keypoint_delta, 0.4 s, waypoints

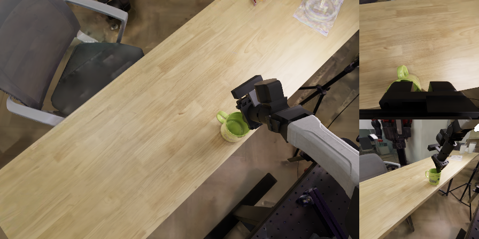R 225 777 231, -26 87 41, 83 -1 55, 6. Camera 855, 0 96 28, 100 0 0

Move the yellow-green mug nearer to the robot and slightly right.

R510505494494494505483495499
